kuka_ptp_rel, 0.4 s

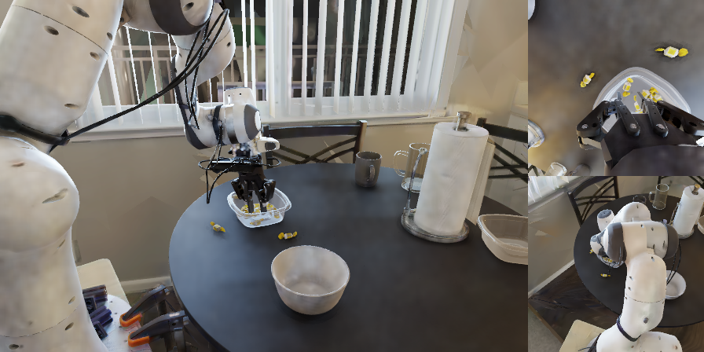R joints 16 33 14 -113 -29 142 26, 539 268 44, 7 -16 -98, -43 88 -18, 40. Camera 46 -503 541, 51 76 -39, 83 -56 0

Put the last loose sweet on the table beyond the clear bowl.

PTP_REL {A1 0.13, A2 -0.02, A3 -0.18, A4 -0.08, A5 0.14, A6 0.12, A7 -0.12}
GRIP(38.9)
